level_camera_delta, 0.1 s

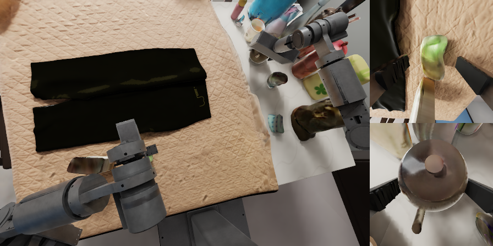R 476 610 478, 21 87 45, 91 0 -42, 96. L -39 573 9, 0 100 0, 35 0 -94, 76. Camera 646, 19 96 21, 98 -19 0

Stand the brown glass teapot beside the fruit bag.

R504510506500500500493 L505458507500500499486
